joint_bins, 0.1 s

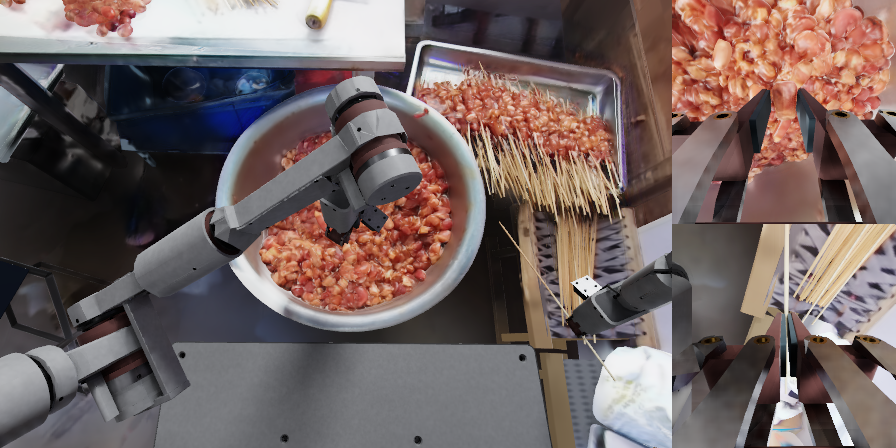R joints 100 -82 -91 -113 -7 129 -27, 256 -395 330, -12 -24 -96, 38 -91 17, 2. L joints -116 -108 151 -91 -16 117 54, 407 -1 405, 1 0 -100, -84 55 -1, 23. Camera 215 9 953, 35 2 -94, 0 -100 -2

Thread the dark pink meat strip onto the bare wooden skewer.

137 129 126 120 127 146 122 1 126 131 122 125 127 131 127 55
